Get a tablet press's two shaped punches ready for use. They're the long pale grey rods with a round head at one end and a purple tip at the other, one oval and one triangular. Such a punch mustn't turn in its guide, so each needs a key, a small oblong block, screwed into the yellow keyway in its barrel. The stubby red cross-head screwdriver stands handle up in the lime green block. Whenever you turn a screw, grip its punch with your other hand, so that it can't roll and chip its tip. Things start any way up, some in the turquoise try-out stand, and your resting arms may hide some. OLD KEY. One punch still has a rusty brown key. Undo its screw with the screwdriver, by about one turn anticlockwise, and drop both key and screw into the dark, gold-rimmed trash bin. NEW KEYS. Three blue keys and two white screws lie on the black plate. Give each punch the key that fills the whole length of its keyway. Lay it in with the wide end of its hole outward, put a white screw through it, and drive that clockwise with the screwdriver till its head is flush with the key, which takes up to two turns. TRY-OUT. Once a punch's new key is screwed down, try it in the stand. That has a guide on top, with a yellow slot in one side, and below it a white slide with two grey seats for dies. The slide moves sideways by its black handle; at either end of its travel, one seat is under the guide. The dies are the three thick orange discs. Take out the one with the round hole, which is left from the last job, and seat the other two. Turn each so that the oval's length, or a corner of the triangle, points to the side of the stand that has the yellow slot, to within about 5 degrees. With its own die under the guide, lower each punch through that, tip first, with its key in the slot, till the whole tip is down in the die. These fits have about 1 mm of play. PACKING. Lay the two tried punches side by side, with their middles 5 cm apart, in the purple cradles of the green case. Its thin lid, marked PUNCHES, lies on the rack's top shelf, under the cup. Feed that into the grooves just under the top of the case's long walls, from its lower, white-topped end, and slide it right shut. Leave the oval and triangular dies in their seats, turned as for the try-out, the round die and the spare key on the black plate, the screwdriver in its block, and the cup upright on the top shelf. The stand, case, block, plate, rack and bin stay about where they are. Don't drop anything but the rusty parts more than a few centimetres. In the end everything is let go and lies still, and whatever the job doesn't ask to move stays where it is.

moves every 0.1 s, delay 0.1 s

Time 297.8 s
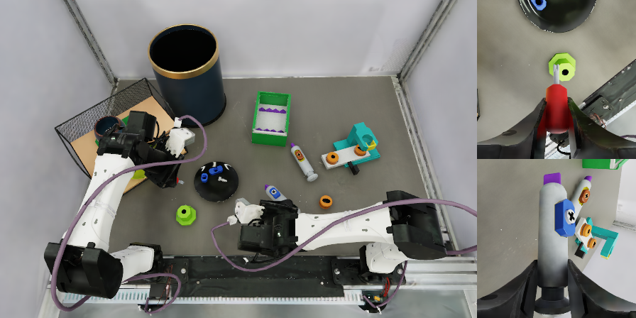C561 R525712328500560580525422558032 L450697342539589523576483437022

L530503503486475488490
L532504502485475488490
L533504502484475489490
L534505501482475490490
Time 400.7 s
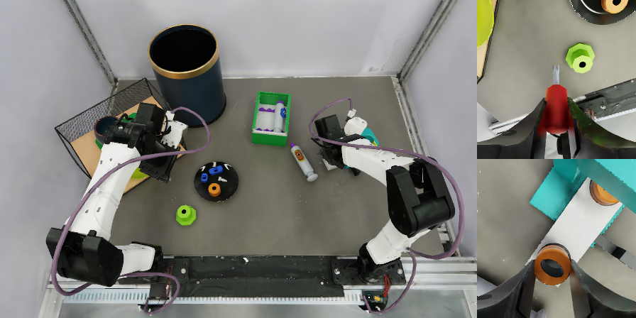C561 R573729377539576552579502439038 L442696344511596524590501457022

hold
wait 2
R500503500
R500505500
R500508499
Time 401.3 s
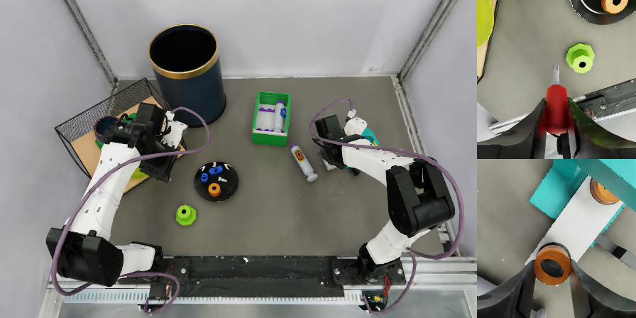C561 R573729377539576552579502439038 L442696344511596524590501457022

R500511499
R500509499
R500508500
R500506500
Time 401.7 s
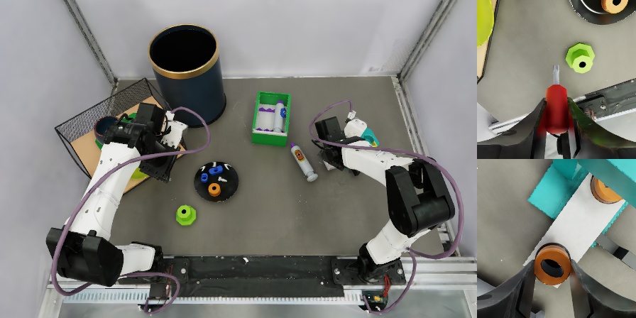C561 R573730377538576553579503439038 L442696344511596524590501457022

R500507500
R501507499
R501507499
R501507498
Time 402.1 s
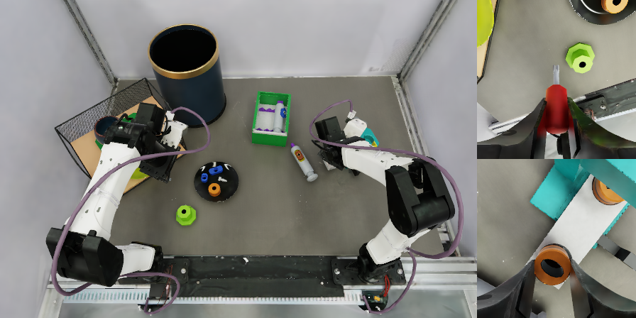C561 R573730377538575553579503439038 L442696344511596524590501457022

R500506498
R500505498
R500505499
R500504499
